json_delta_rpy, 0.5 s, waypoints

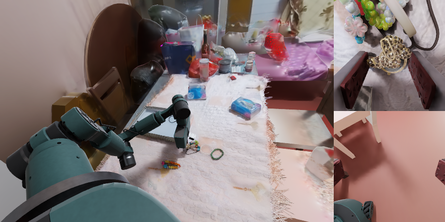R 353 -413 39, 64 1 -77, -1 -100 -3, 86. L 513 454 20, 1 -1 -100, -82 -57 0, 35. Base. Head 52 42. Camera 189 40 668, 42 67 -62, 76 -63 -16

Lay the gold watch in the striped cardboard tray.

{"left": {"position": {"x": -3.9, "y": 28.5, "z": 80.7}, "rotation": {"roll": 0.1, "pitch": 0.4, "yaw": 7.5}, "grip": 0.00}, "base": {"forward": -0.1, "left": 0.0, "turn_left": 0.0}, "head": {"pan": -0.1, "tilt": 0.0}}
